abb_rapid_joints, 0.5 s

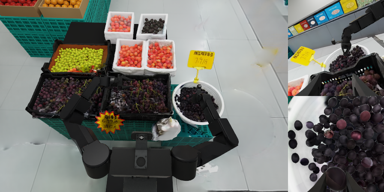R joints -43 56 46 -78 -72 -10 60, 526 -418 82, 45 11 -89, 5 -99 -10, 23. L joints 66 -38 -54 77 42 -61 14, 487 72 336, 0 -100 -1, -91 0 -42, 39. Camera -103 1 1181, 51 -1 -86, 2 -100 2
T_ROB_R: MoveAbsJ [-43.5,55.9,46.4,-78.2,-72.4,-10.3,59.7], vmax, fine, tool0;
T_ROB_R: g_MoveTo 22.8;
T_ROB_L: MoveAbsJ [66.5,-38.0,-54.0,76.6,42.1,-60.6,13.8], vmax, fine, tool0;
T_ROB_L: g_MoveTo 39.1;

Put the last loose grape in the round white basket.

T_ROB_R: MoveAbsJ [-42.5,54.6,48.6,-75.6,-68.6,-11.9,57.9], vmax, fine, tool0;
T_ROB_R: g_MoveTo 20.3;
T_ROB_L: g_MoveTo 40.5;
